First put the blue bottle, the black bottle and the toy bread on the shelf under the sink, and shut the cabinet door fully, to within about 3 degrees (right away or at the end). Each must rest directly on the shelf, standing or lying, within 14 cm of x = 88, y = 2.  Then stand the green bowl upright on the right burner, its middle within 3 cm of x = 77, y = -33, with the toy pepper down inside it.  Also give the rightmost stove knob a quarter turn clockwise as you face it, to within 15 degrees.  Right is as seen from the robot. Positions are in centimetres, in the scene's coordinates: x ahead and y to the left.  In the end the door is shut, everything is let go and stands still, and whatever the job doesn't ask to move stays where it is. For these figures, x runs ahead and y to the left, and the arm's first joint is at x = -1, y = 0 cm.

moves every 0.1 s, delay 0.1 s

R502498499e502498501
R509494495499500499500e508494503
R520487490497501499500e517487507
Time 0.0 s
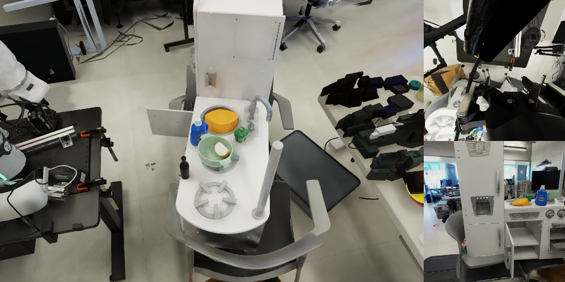C551 R376683423500597523464478591089e257604410

R534479483495501498500e529478511
R549471477492500497500e544470516
R564467473490499497500e559464521
R577466472488498497500e574460524
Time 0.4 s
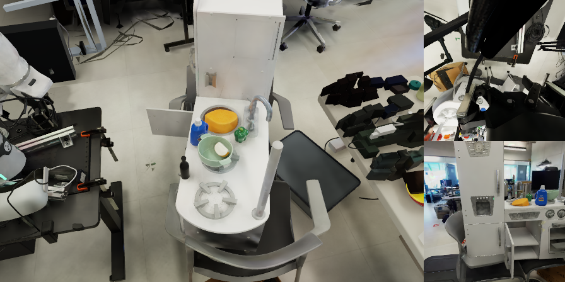C551 R384677420504598520465483592089e262600411

R590467473488496498500e588460524
R602471476488495498500e601464523
R612476481489493498500e612471520
R621485486490491498500e620481516
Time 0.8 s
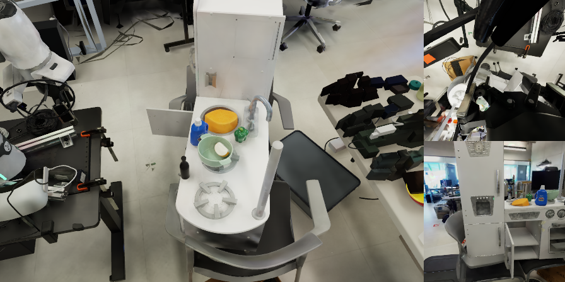C551 R407667413510599508462496592089e281591417

R627494493493490498500e625492511
R631505498495489498500e628504505
R633515502498488498500e627517499
R631524505500487497500e624530493
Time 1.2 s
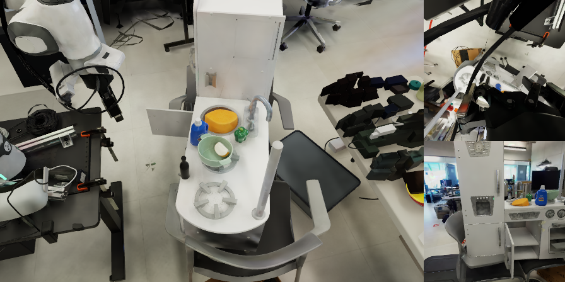C551 R440665412513599500454506589089e312588421

R626532506503488496500e617541488
R619538506505489495500e608550484
R610541505507490495500e597557481
R600542503509491494500e586562479
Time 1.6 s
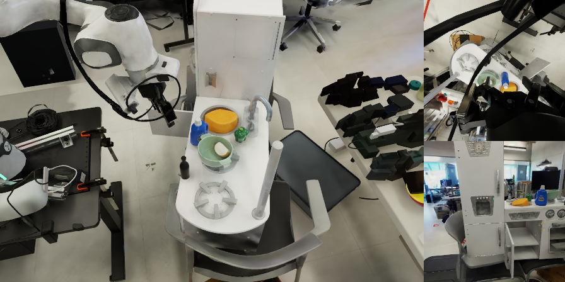C551 R473676415516599502444507583089e342597419

R589541501510493494500e575564478
R578538498510495493500e563563479
R567533496509496493500e551559480
R555527495509497494500e540552483
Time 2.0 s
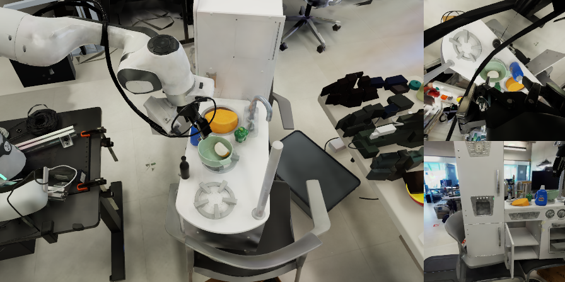C551 R496690415520597511440504580089e363612414

R543519495507498494500e530543487
R532510496506499495500e521531491
R521501499504499496500e512520494
R514495501503499497500
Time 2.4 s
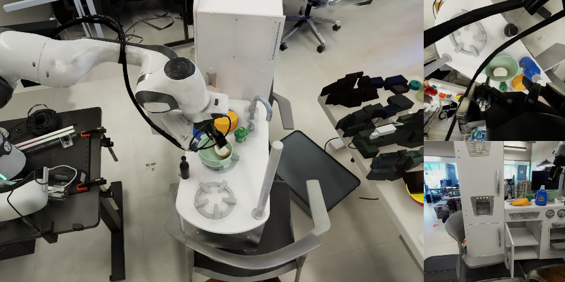C551 R506698413523596516439501579089e371623411

R509493502502498498500
R506493501
R504495500
R502496500
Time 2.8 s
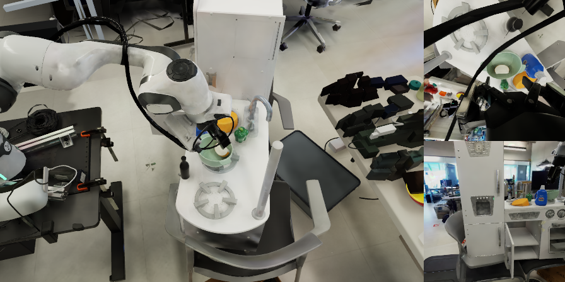C551 R508698414525595517439502579089e373625410

R501497499
hold
hold
hold
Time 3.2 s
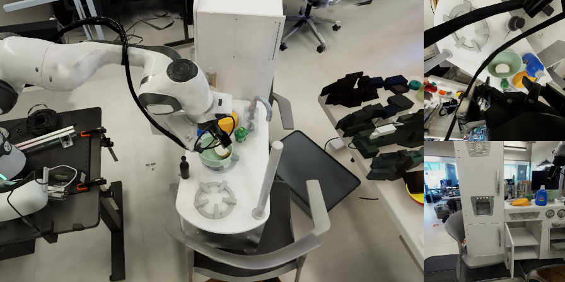C551 R509697414525595518438501578089e373626410

hold
hold
hold
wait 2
R500515502499501502477
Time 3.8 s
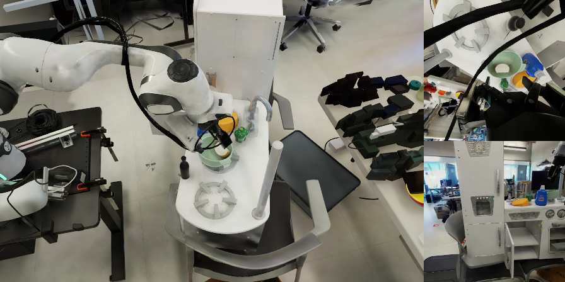C551 R509697414525595519438501578089e373627410

R501530503497501504477
R503542503496501505480
R505547503494501505490
R507542500494501504500
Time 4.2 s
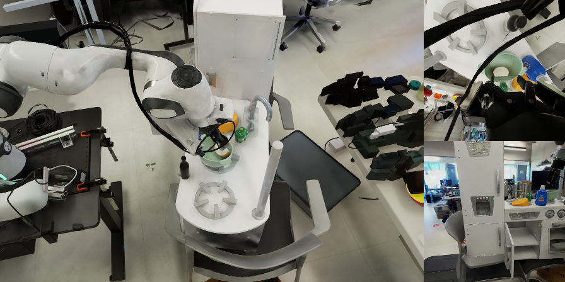C551 R508704415521596519437499577066e375629410

R507534498494502503500
R508527497495503501500
R507523496495503500500
R506515495496503500500
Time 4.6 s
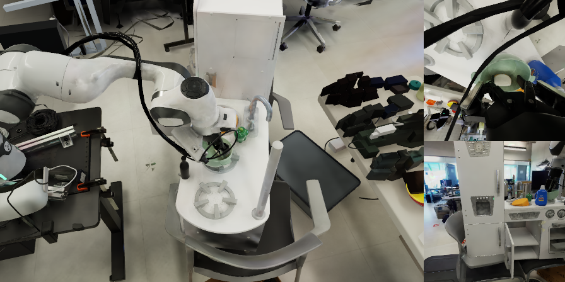C551 R509716417517597517436498577065e378636411

R506508495496503499500
R505504496496503499460
R504504497496502499460
R504504497496502499460
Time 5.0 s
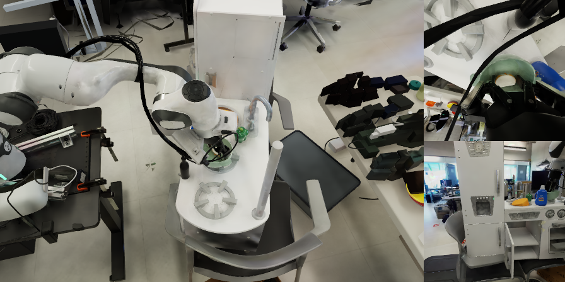C551 R509717416517597517436498577059e379637411

R504504497496502499460
R504504497496502499460
R503504497497502499460
R502504497498501500460
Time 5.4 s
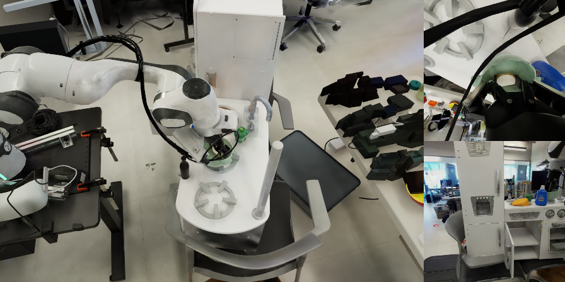C551 R510717416518597514437500578054e379638412

R500503497
R500503497
R499503497
R499503498
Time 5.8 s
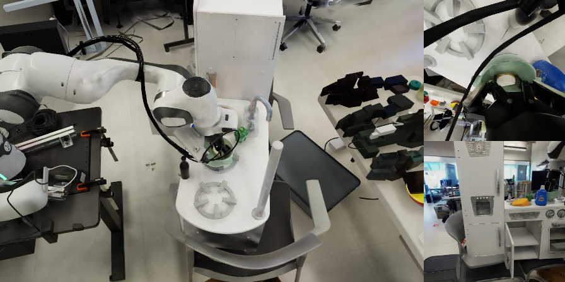C551 R511718416519597513438501578054e380638413

R497494498
R496486499
R493473499
R491461500
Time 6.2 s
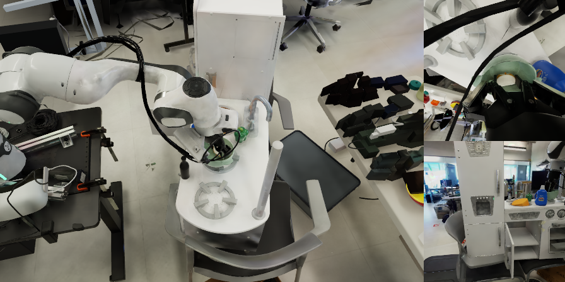C551 R511717415519597513438502578054e379638413

R489448502
R486439504
R487449505
R488463506
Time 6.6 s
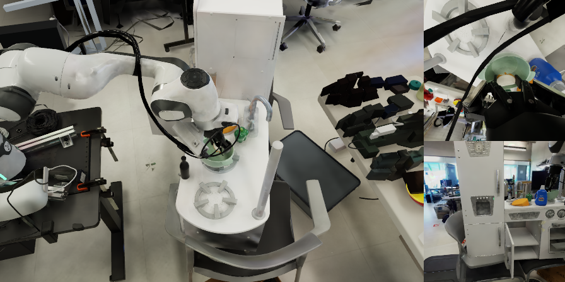C551 R511708414520597512438503579054e378635413

R489477506
R491486506
R491488506
R492488506
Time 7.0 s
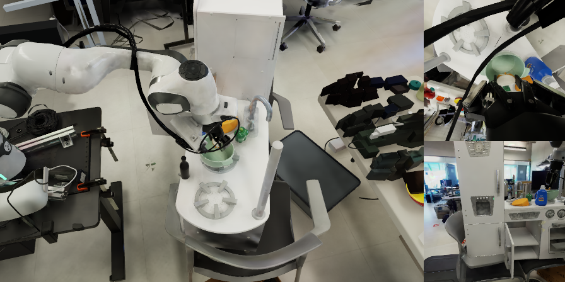C551 R510704414519598511438503579054e377633413

R494489506
R495492505
R496497504
R497501502
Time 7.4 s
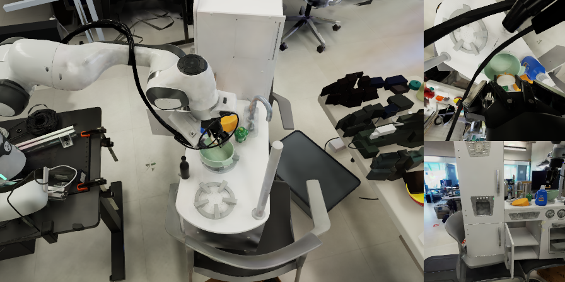C551 R508700415518598512438502578054e376631413

R498503501
R500503500
hold
R502500500
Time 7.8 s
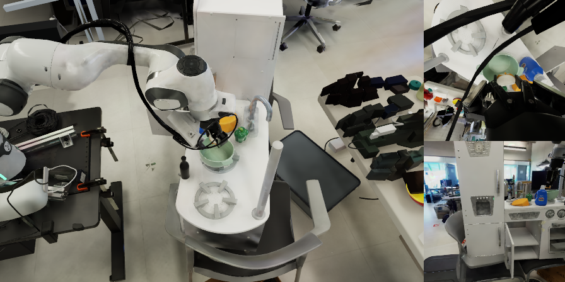C551 R507701416517598513438501578054e376630413

R503499500
R503499500
R503499500
R503500500
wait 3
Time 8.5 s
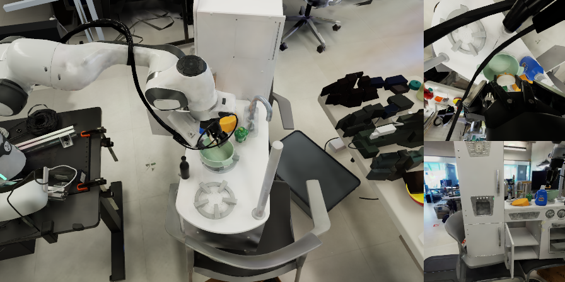C551 R508701416518598513438501579054e376630413

hold
R486498503500503500490
R472496506500506500490
R468495505500506500490
R456491506500508501490
R448489506500509502490
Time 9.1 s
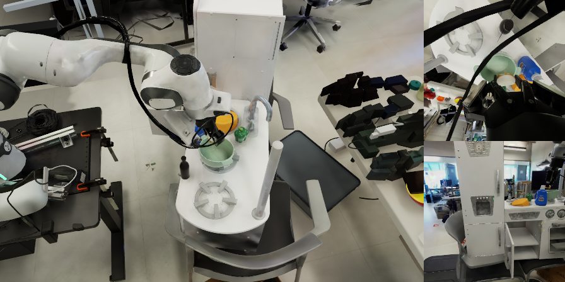C551 R505701417520597513441501580054e372624413

R441489506500511502490
R450492505500509502490
R448494506500510501490
R448496507500511500490
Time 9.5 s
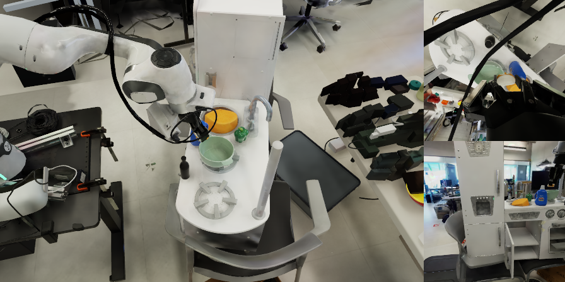C551 R493698420520597512447500585054e362612414

R445497509500512500490
R453497507499510500490
R456504510500511499490
R460511515500513497490
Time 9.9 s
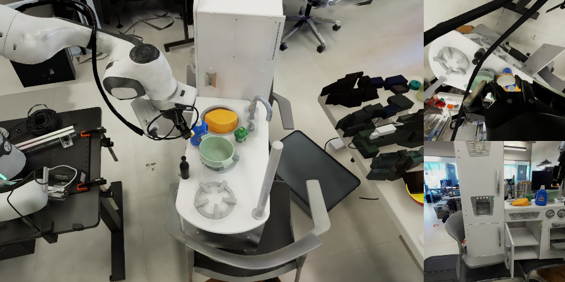C551 R481698422521597511455500589054e352603416

R460519520500514497490
R468515518500511497490
R477520519500510497490
R486524518500511496490
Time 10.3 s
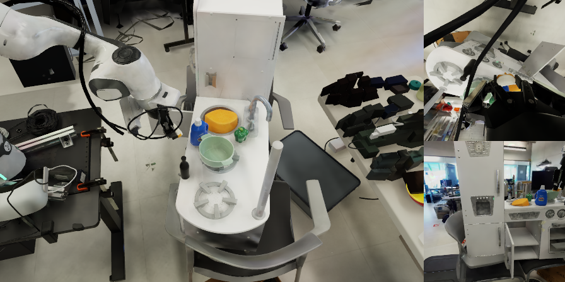C551 R471704427524597509465500594054e345598418

R491532520500511495490
R495527515499509496490
R500530515498508496490
R506533515498508495490
